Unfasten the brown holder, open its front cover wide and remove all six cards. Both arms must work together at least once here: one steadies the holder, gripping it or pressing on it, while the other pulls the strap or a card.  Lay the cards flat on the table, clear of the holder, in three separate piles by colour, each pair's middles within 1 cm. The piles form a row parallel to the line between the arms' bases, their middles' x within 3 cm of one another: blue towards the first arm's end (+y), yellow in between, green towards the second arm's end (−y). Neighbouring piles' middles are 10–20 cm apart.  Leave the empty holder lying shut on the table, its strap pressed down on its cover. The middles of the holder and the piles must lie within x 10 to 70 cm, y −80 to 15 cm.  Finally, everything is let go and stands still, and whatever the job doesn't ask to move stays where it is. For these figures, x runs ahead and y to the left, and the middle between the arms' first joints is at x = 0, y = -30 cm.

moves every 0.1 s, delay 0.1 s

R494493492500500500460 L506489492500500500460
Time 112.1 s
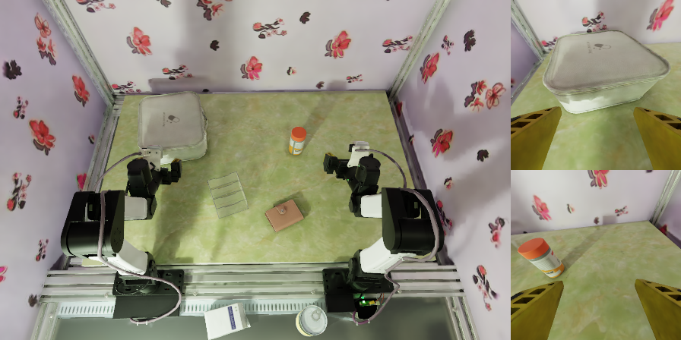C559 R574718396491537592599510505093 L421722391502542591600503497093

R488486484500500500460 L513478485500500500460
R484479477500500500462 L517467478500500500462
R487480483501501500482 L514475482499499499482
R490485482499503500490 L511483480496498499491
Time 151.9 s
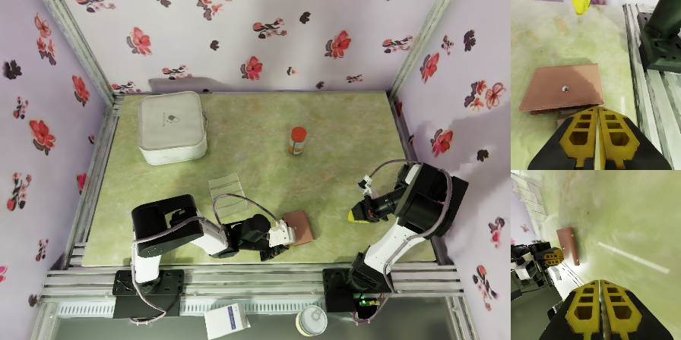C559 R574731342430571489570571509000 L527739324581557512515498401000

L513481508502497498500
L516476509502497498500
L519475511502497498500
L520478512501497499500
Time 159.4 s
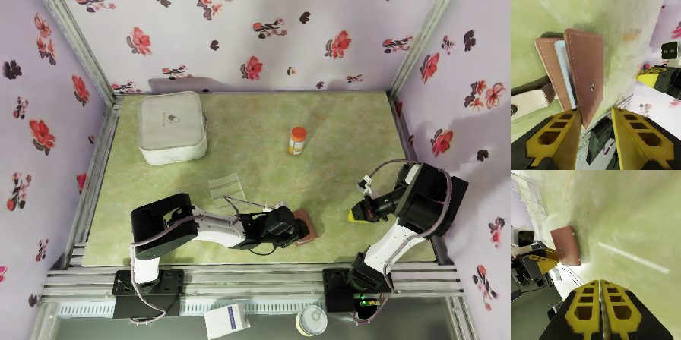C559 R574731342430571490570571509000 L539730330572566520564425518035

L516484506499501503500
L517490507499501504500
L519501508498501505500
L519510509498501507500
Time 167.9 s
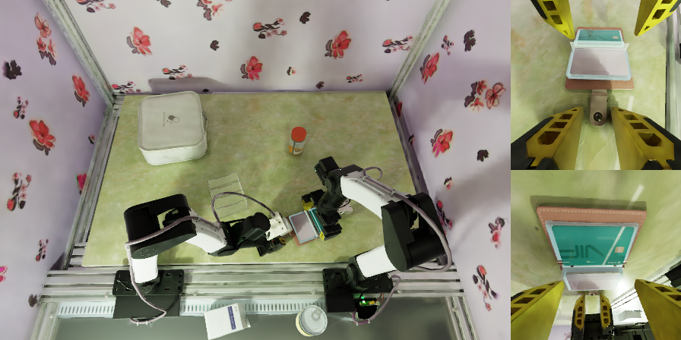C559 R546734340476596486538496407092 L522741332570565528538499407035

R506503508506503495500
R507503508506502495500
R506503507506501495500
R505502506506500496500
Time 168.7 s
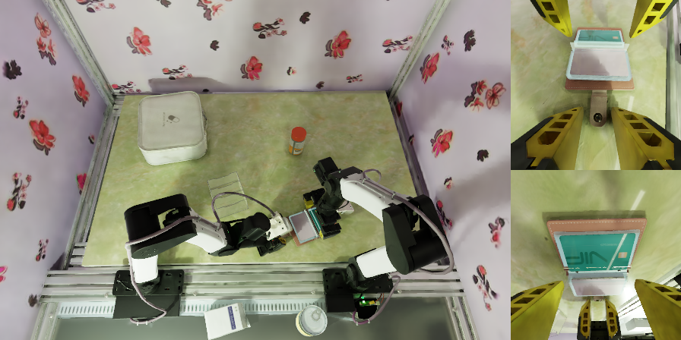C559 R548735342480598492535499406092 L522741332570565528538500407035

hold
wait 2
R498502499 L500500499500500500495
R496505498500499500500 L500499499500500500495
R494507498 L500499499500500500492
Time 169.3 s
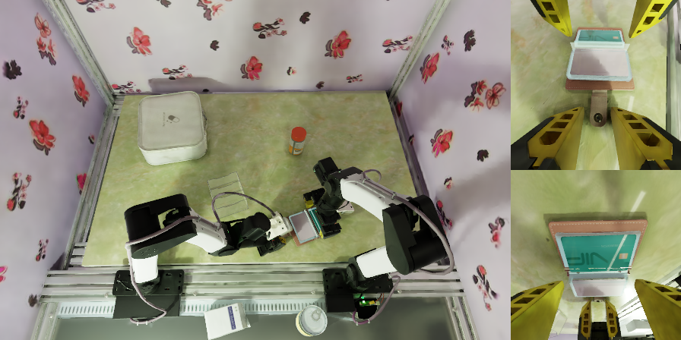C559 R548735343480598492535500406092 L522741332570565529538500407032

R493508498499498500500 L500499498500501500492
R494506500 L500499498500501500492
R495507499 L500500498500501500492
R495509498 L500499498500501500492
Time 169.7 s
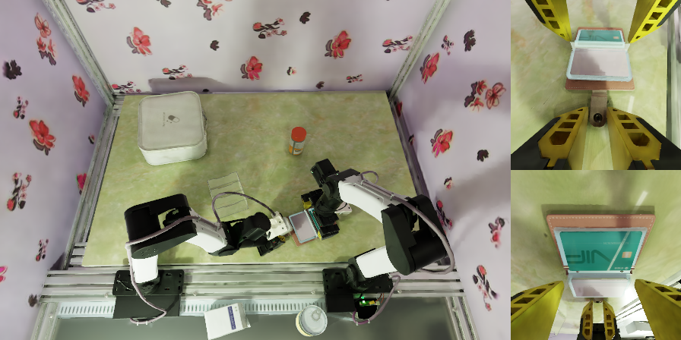C559 R546736342480598494536501407092 L522741332570565529538500407021

R496510497 L500499498500500500492
R497510497 L500500498500500500495
R498508497 L500500499500500500495
R499507498 L499500498500500500506
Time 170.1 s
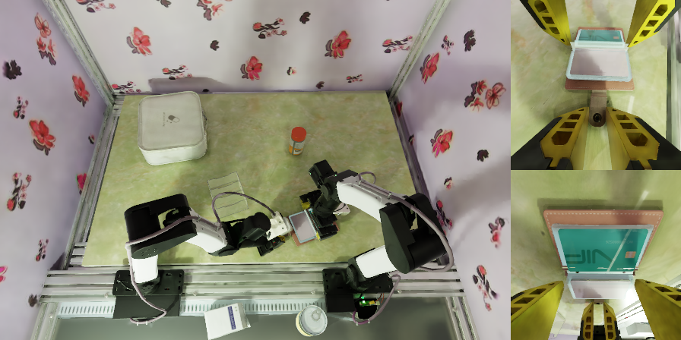C559 R545737342480598494536501407092 L522741332570565529538500407020

R499506498 L500500498
R499506497 L500500499
R499506497 L499500499
R499504497
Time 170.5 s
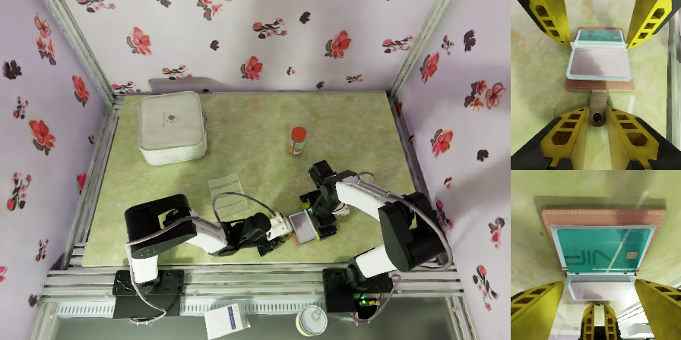C559 R545738342480598493536501407092 L522741332570565529538500408020

R500502498
R500502498
R500501498
R500501498
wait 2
R501500498499500501500
R502498498499500502500
R502499498
R502500498
R502501498
R503502498
R503502498
R502502498
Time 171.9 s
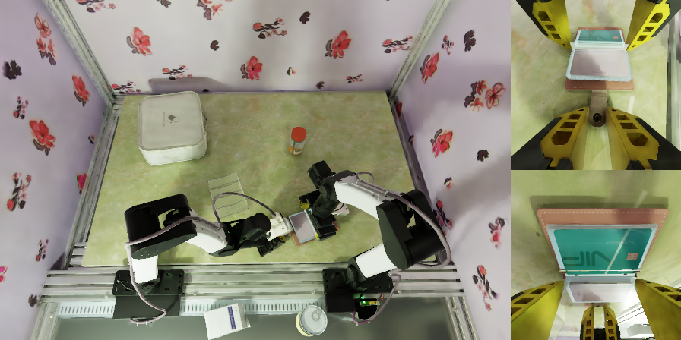C559 R545739342480598492536500407092 L522741332570565529538500408020

R502501498
R502501498
R502501498
R502501498
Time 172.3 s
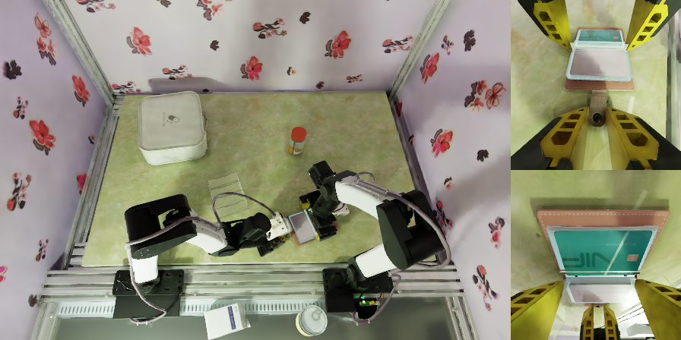C559 R546739342480598493536501407092 L522741332570565529538500408020

R501499498
R500499498
R500499498
R500499498
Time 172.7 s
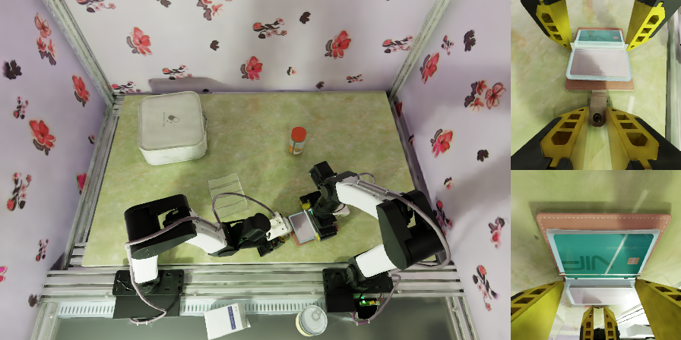C559 R546739342479597492537500407092 L522741332570565529538500407020

R500499498
R500499498
R500499498
R500499498
R500499498
R500499498
R500499498
R500499498
R500499498
R500499498
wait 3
R500498499
R499498498
R498498497
R497498497
R498498498
R498498498
R498498498
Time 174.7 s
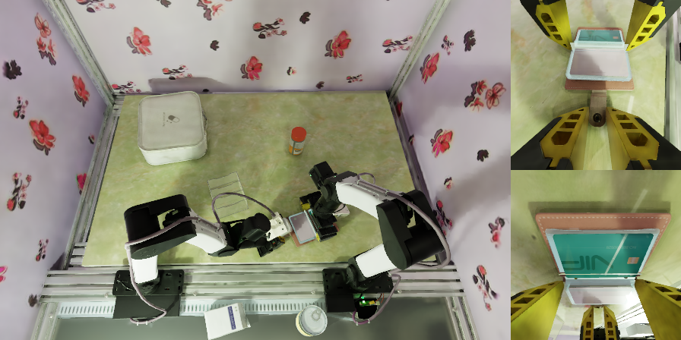C559 R546739342479597492536500407092 L522741332570565528538500407020

R498498498
R498498498
R499498498
R499498498
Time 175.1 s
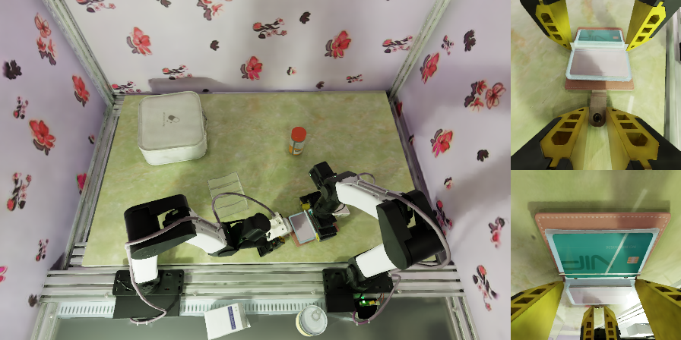C559 R546739342479598492536500407092 L522741332570565528538500407020

R499498498
R499499499
hold
hold
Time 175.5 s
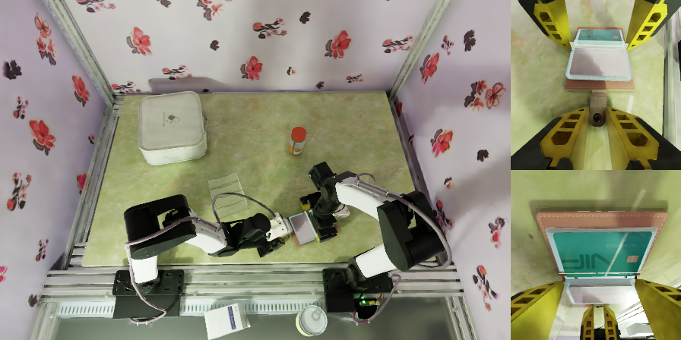C559 R546739341480598492535499406092 L522741331570566528537500407020

hold
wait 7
R499500500500500501495
R500500499500501501495
R500500499500501501495
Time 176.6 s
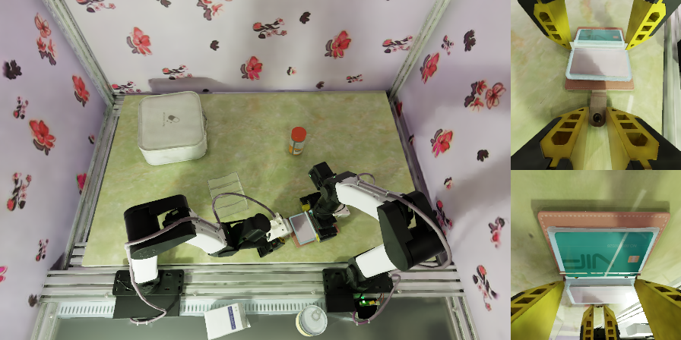C559 R546739341480598492536499407090 L522741331570566528537500407020

R500500499500501500495
R500500499500501500495
R500500499500501500495
R500500499500501500514
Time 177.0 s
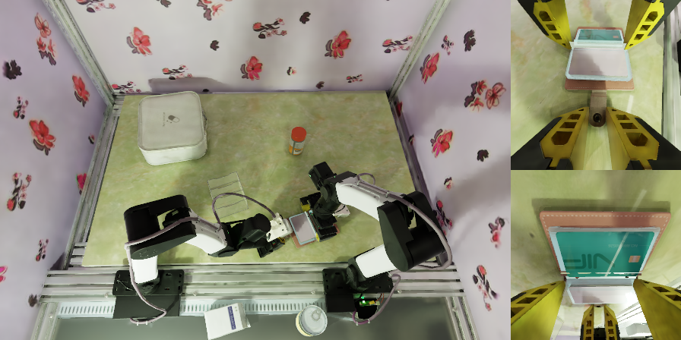C559 R546739341480598492536500407088 L522741331570566528537500407020

R501501500
R503501500
R505501502
R505501502
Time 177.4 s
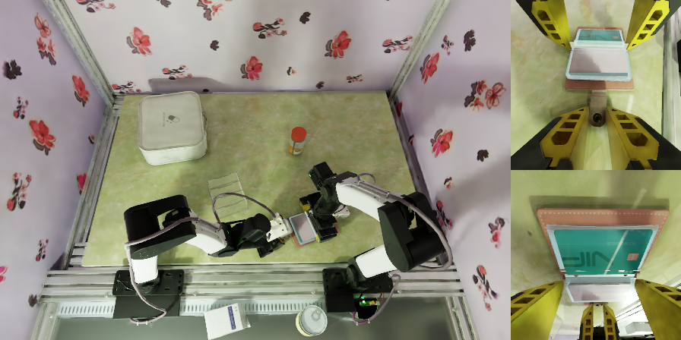C559 R545738341479597491536499407092 L522741331570566528537500407020

R505502501
R503502500
R502502500
R501502500
R501502500
R501502500
R501502500
R501502500
R502502500
R502502500
R501502500
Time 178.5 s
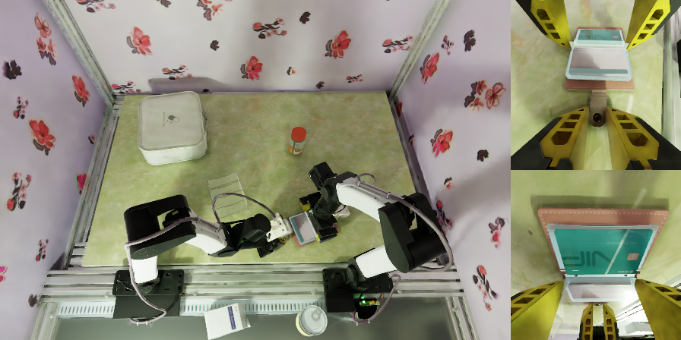C559 R545738340479597491536500407092 L522741331570566527537500407020

R501502501
R501501501
R501501502
R501501502
R501501502
R501501502
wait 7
R502500501500500501500
R504499501500500502500
R504500500
R504502500
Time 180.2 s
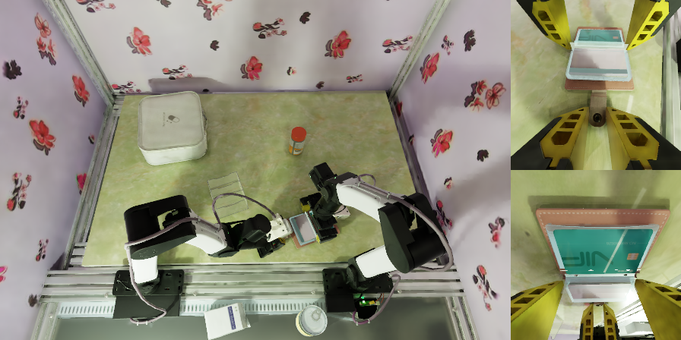C559 R546739340479597491535499406092 L522741331570566527537500407020

R502502500
R502502499
R501501499
hold
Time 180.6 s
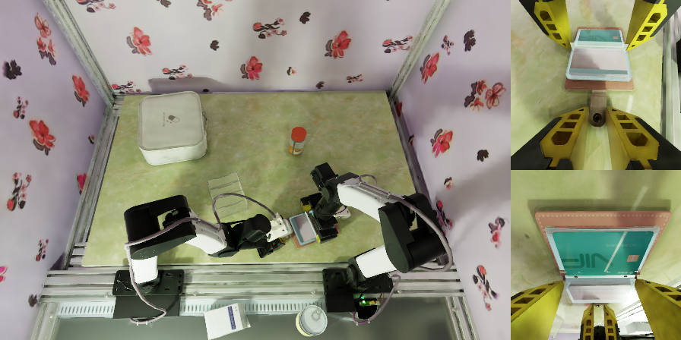C559 R546739340478597492535500406092 L522741331570566527537499407020

R500501499
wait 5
R502500499499499500495
R503500500499499500495
R503500499
R504501497
R503501497
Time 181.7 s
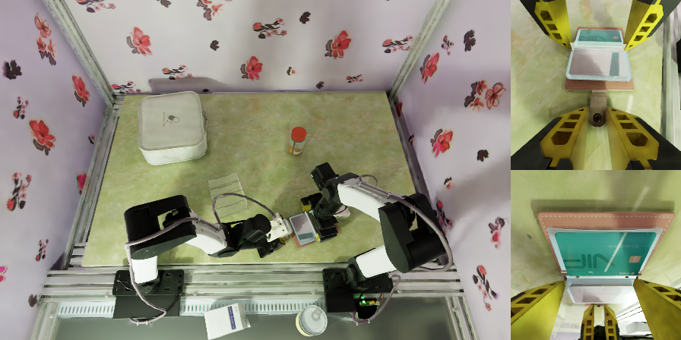C559 R546739341477597492536501407089 L522741331570565528537500407020

R502501497
R502501497
R501501496
R501501496
R500501496
R501501496
R501501497
R501501497
R501501497
R501501497
R501501497
R501501497
R501501497
R501501497
R501501497
R501501497
R503499499499500501500
R505497500
R506498500
R506498500
R504500499
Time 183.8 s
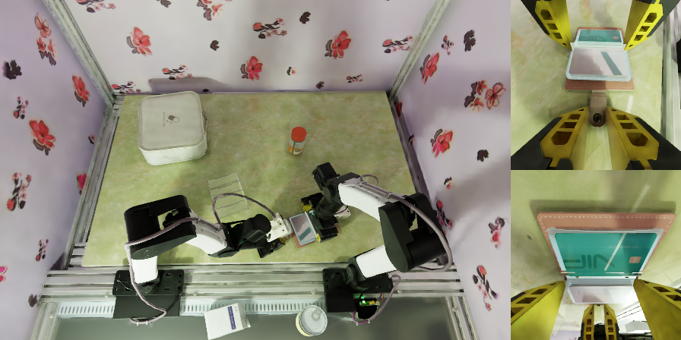C559 R546739341476597492536501407089 L522741331570565528537500407020

R503501498
R502501498
R502501498
R502501498
R502501498
R502501498
R502501498
R502500498
R502500498
R502500499
R502500499
R502500498
R502500499
R502500499
R502500498
R502500499
R502500499
R502500499
R502500499
R502500499
R502500499
R502500499
R502500499
R501499499499500500504
R500498500
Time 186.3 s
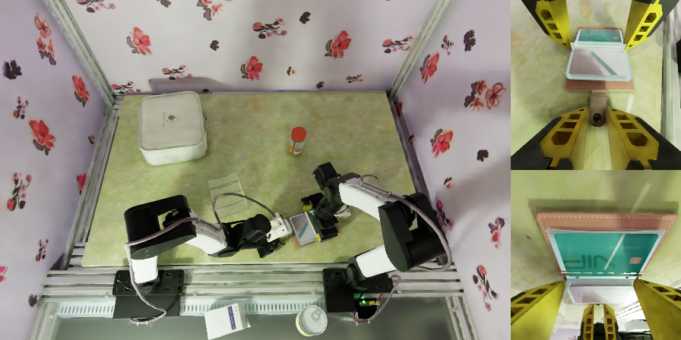C559 R546739341475596491536501407090 L522741331570565528537500407020

R501498500
R501498502
R502497502
R503498501
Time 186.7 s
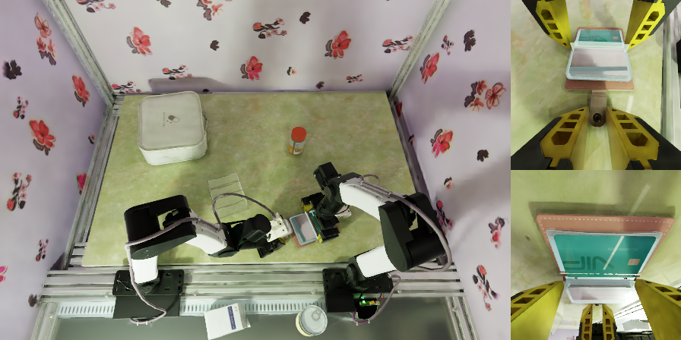C559 R547739341475596491537501407093 L522741331570565528537500407020

R502498500
R501498499
R499498499
R499498499
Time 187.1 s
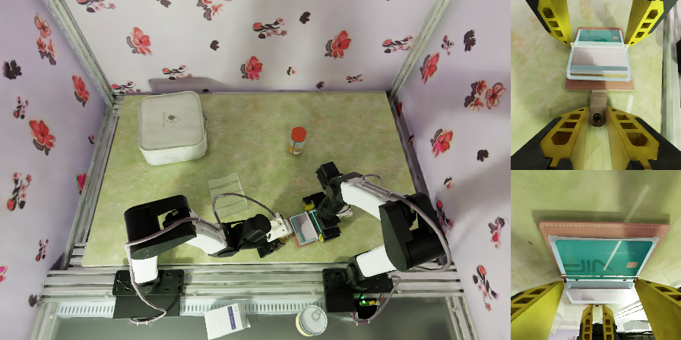C559 R548739340476597490537500407093 L522741331570565528537500407020

R496497504
R496497504
R496497504
R496498504
R496498504
R496498503
R496498503
R496498503
R497498504
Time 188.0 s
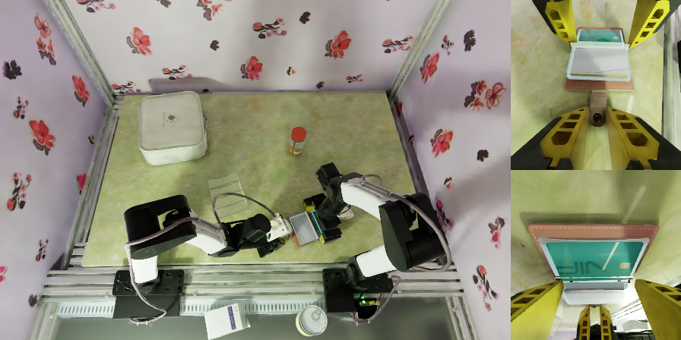C559 R548739340477597489536498407093 L522741331570565528537500407020

R497498504
R497498504
R498498504
R498498504
R498498504
R498498504
R498498504
R498498503
R498499503
R498499503
R498499503
R498499503
R499499503
R499499503
R499498504501500500500
R498497505502500499500
R499498505
R500499503
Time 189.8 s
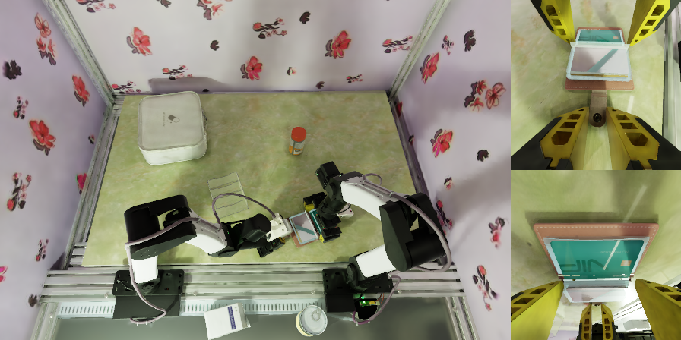C559 R548738341476597490535499406093 L522741331570565528537500407020

R500500501
R499500500
R498500500
R497501500
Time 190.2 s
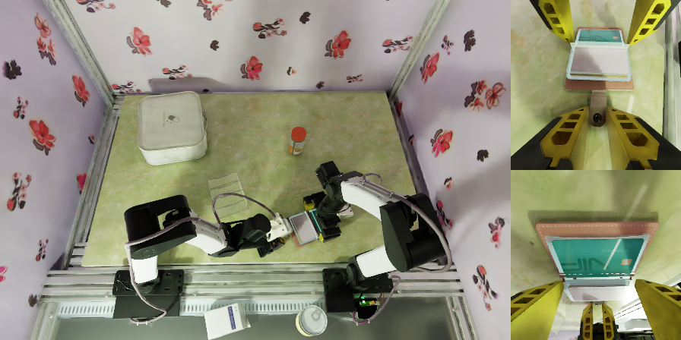C559 R548738341476597491535500406093 L522741331570565528537500407020

R498501500
R498501500
hold
hold
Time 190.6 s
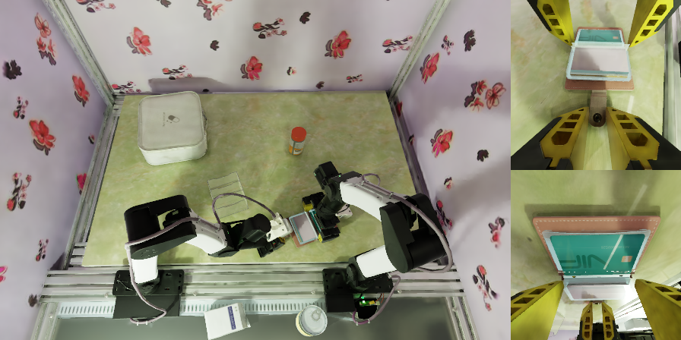C559 R547738340476597490535499406093 L522741331570565528537500407020

R500501502
R501502502
R501502502
R501501502
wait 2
R500501502
R500501502
hold
R501501502
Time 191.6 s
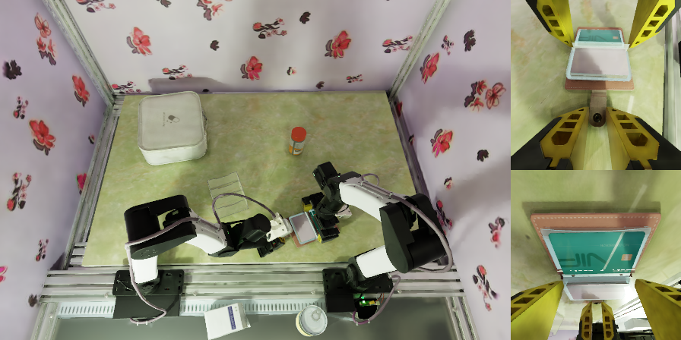C559 R547738340477597490535499406093 L522741331570565528537500407020

R501501502
hold
hold
hold
hold
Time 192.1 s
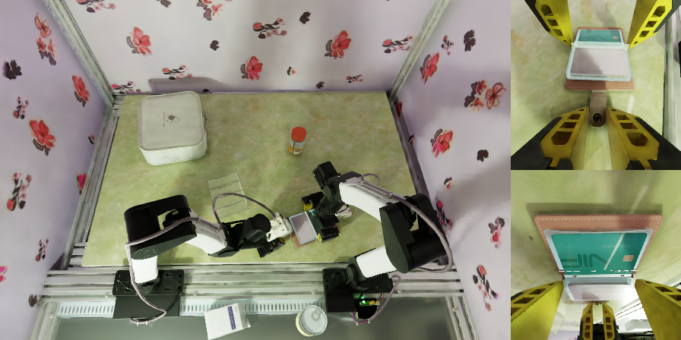C559 R547738341477597491535500406093 L522741331570565528537500407020

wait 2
R500502499
R500503500
R500503500
R500504499
R500505498
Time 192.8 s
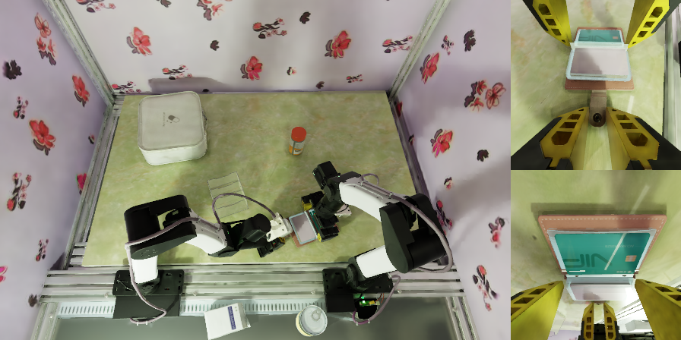C559 R546738342476597492535501406093 L522741331570565528537500407020

R500505497
R500505496
R500505496
R500505496
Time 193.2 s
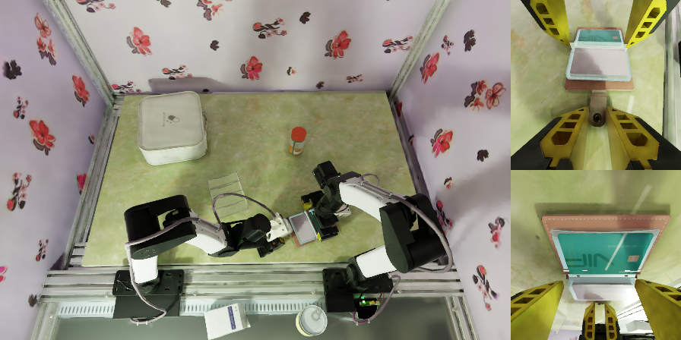C559 R546738342476597493535502406093 L522741331570565528537500407020

R500505495497500499500
R500504495
R500503496
R501502497
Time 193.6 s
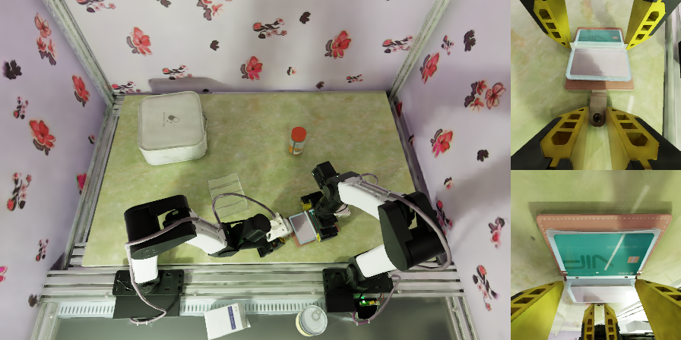C559 R546739342477597492535500406093 L522741331570565528537500407020

R501501497
R501501498
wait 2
R500500499500500500495
R500500499500500500495
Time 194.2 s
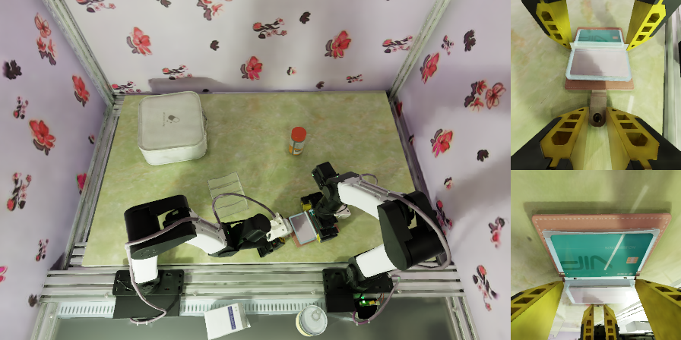C559 R546739341477597492535500406091 L522741331570565528537500407020

R500500498499500500495
R500500497499500500495
R500500498499500500495
R500499499499500500495
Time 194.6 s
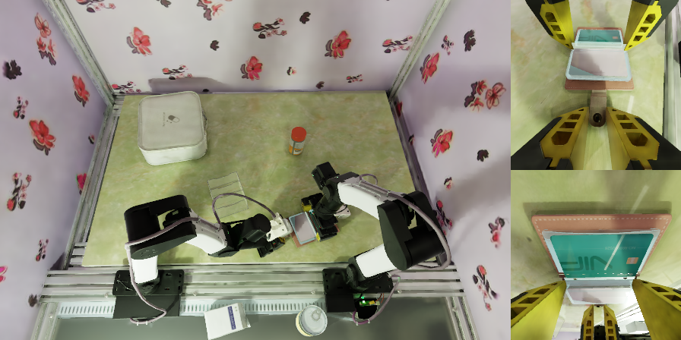C559 R546739341477597491535500406085 L522741331570565528537500407020

R500499499500500500495
R500499499500500500495
R501498500500500500508
R502497500
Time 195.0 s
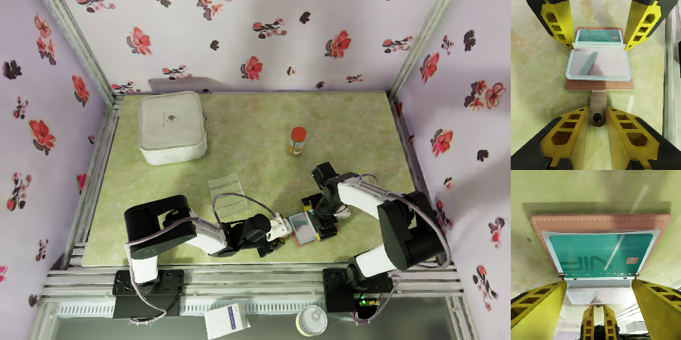C559 R546739341477597491535500406084 L522741331570565528537500407020

R504496501
R505495502
R507494502
R509493503
R508493503
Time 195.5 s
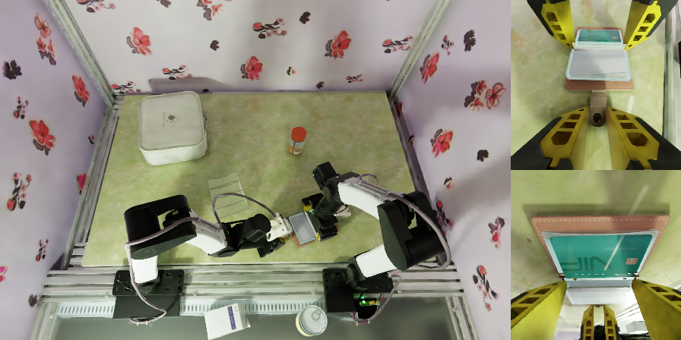C559 R547739341477597491535500406084 L522741331570565528537500407020

R506493502
R505493502
R505493502
R505493502
R504493502
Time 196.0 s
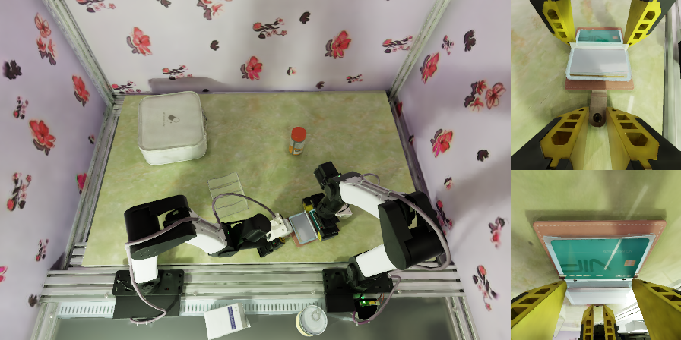C559 R547739341476597491535500406084 L522741331570565528537500407020

R503494502
R502495501
R501496501
R500498501
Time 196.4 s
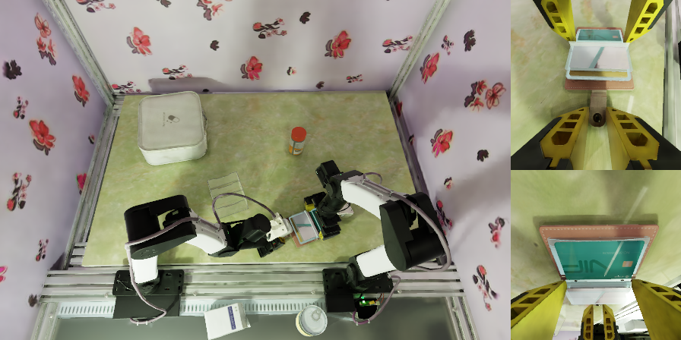C559 R548738342477597491535500406084 L522741331570565528537500407020

hold
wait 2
R502499501
R504499502
R507499503
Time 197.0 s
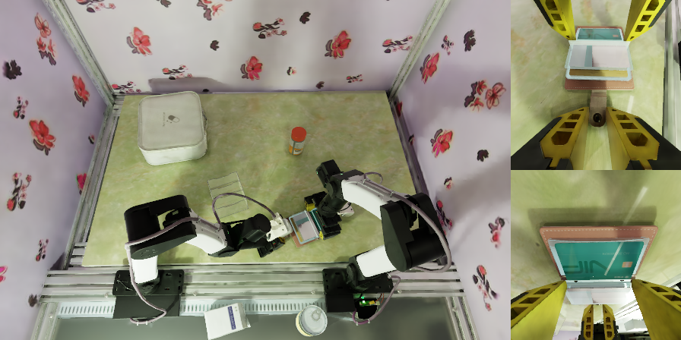C559 R549738342477597491535500406084 L522741331570565528537500407020

R508499504
R506499503
R505499503
R507500504
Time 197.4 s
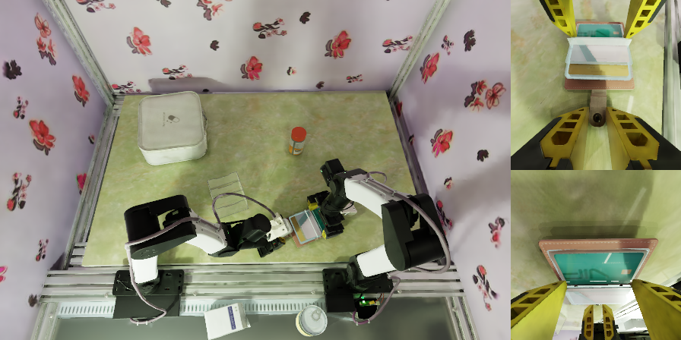C559 R551737342477597490535499406084 L522741331570565528537500407020

R507500505
R506501504
R504501504 L498502500
R503501504 L498502500
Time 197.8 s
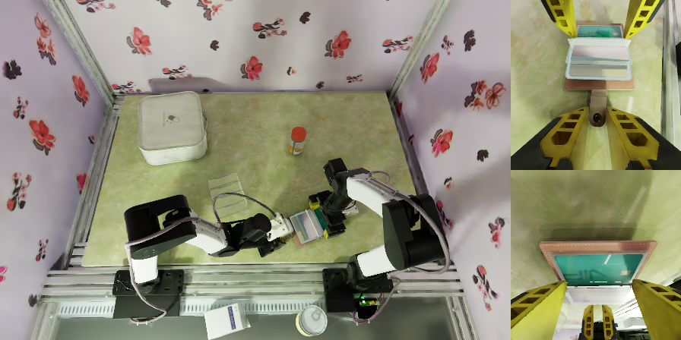C559 R552737342476596490535499406084 L523740331571565528537499407020

R503501504 L498502500
R503501504 L498502500
R503502504 L498502500
R503502504 L498502500
R501502503 L498502500
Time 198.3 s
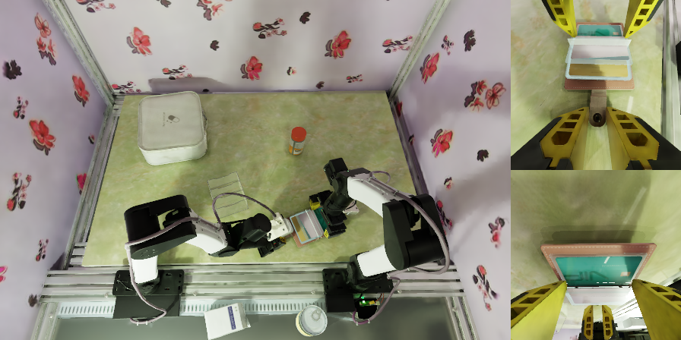C559 R552737343476597490535499406084 L523740331571565528537499407020

R501502503 L498502500
R501501503 L498502500
R501501503 L498502500
R501501503 L498502500
R501501503 L498502500
R501501503 L498501500
R500501502
hold
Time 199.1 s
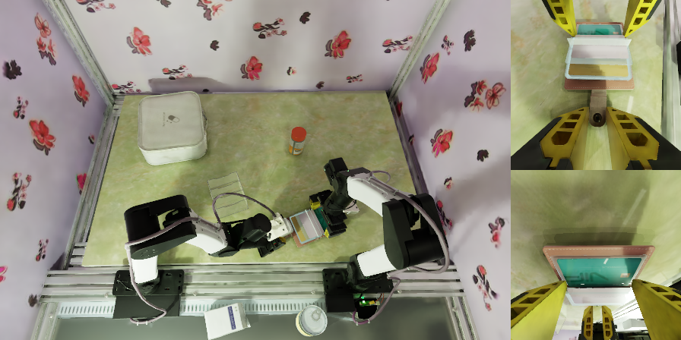C559 R552737343477597490536499407084 L522740331571565528537500407020

hold
R502498502
R504496502
R504496502
R503494501
R503492501
R502492500
